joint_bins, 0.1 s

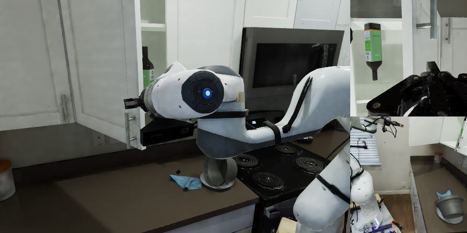R joints -14 -22 56 -103 -55 112 85, 492 318 634, 87 -42 -27, 44 90 -1, 0. Camera 26 777 794, 56 -77 -30, -81 -59 0

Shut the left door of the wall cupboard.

123 137 133 132 121 128 129 0
